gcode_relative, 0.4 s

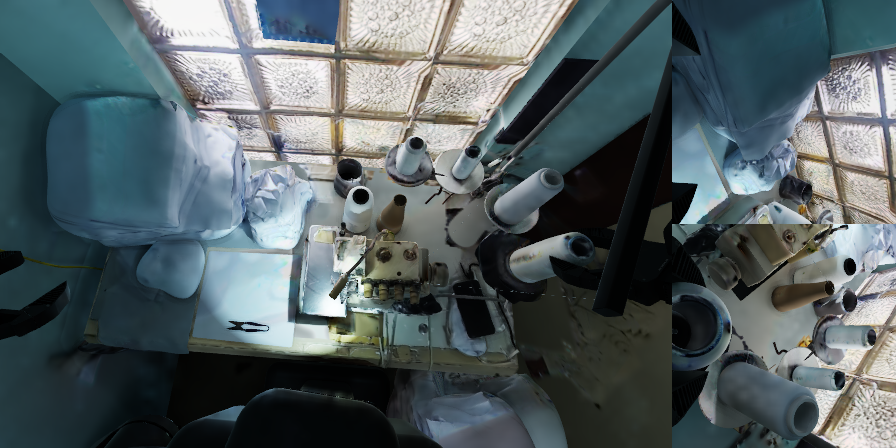R 375 -416 285, 45 50 -74, 74 -67 0, 63. L 265 433 349, 73 -34 -59, -41 -91 2, 94. Camera 194 -18 865, 32 2 -95, 8 -100 0

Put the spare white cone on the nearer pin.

T1 G91 G1 X0.5 Y-0.4 Z1.0 A-0.2 B-0.4 C0.1 S86.3
